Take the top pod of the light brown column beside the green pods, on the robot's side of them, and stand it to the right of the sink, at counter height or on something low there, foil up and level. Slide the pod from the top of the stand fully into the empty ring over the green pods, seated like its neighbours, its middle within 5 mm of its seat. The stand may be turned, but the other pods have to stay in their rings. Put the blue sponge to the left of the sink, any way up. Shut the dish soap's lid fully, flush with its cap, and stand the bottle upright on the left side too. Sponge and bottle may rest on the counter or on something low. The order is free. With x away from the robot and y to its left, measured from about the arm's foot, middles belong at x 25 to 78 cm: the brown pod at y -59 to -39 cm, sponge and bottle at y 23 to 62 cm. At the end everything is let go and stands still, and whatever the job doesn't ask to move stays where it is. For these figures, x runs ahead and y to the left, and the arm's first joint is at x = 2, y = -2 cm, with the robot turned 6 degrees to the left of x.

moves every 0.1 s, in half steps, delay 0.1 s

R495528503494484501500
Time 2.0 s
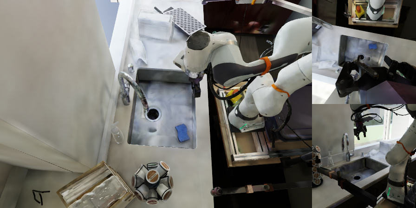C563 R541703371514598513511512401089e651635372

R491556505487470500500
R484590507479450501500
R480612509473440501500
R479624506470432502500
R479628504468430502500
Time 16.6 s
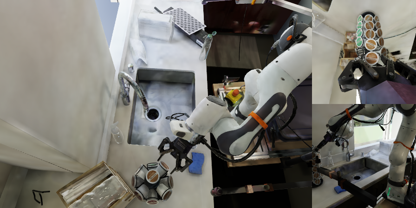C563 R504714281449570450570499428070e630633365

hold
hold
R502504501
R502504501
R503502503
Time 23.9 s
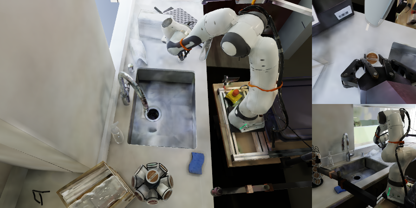C563 R544782483536593508520501402050e589654406

R504504495
R502504494
R502504494
R501504496
R501504496498500499524
R501502496498500499524
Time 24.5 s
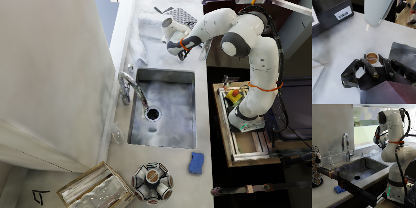C563 R544782483536593508519501402050e588654406

R501502496498500499524
R497498497500500500516
R494460501500500503507
R493426502
R503378497500498510500
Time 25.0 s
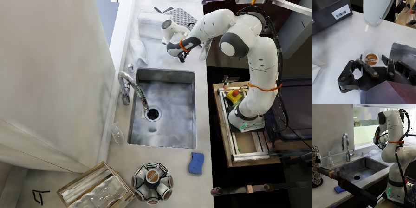C563 R545783483538592507519500402073e590653405

R515340491496494517500
R532314482493490528500
R550306473488486537500
R567310464486484543500
R577316459484482546500
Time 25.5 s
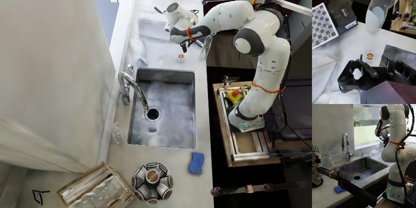C563 R547754485526596507521501402073e603643397

R593334464485482544500
R605348472487482541500
R630384489489484532500
R644412503491486527500
R654446516494490521500
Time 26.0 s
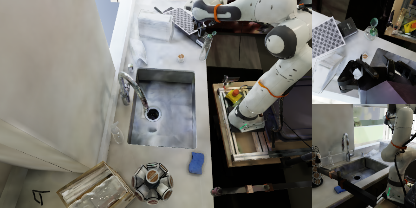C563 R568727486507600502527500404073e625634386

R654470526495492516500
R633484523496492512500
R612490521497492510500
R565492506498492509500
R529494495499492507500
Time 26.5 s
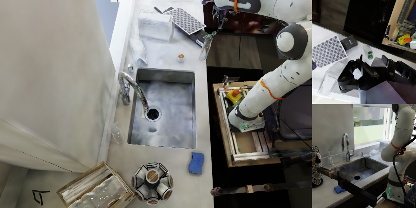C563 R594723493503600501527500404073e633634382

R504494488499490507500
R496496486499490507500
R496496486499492507500
R496496486499492507500
R496496486499494507500
